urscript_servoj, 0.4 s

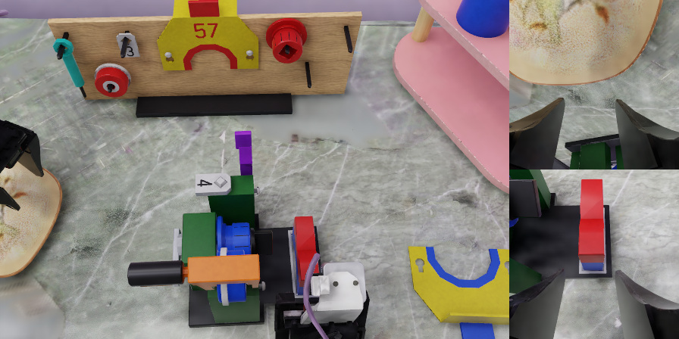R joints 79 84 30 -5 66 57, 186 -77 72, 93 5 -35, 5 -100 -1, 53. L joints 7 108 86 -66 -6 -62, 341 334 93, 2 10 -99, 93 -36 -1, 56. Camera 5 -10 706, 51 1 -86, 1 -100 -1
servoj([1.3846, 1.4590, 0.5306, -0.0948, 1.1432, 0.9885]) # right
rq_move(100) # right
servoj([0.1197, 1.8795, 1.4949, -1.1553, -0.0973, -1.0738]) # left
rq_move(92) # left

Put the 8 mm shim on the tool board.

rq_move(97) # right
servoj([0.2059, 1.9018, 1.4413, -1.1112, -0.1927, -1.3800]) # left
rq_move(91) # left
